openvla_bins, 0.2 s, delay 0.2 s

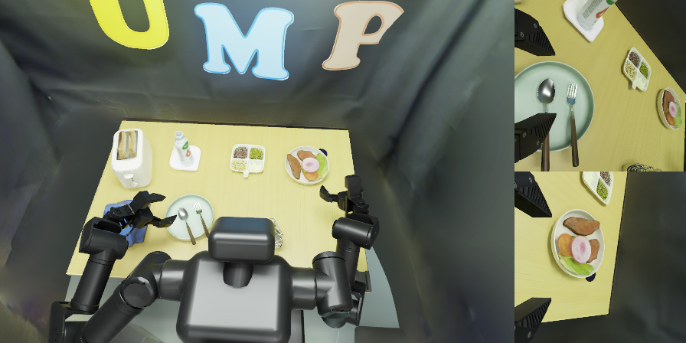R 319 52 1300, -18 -38 91, 98 -17 12, 108. L -345 142 1230, 46 -7 88, 57 79 -23, 83. Camera 1266, 1 -53 -85

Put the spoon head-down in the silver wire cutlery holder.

128 128 128 128 128 128 255 134 133 124 127 130 156 160
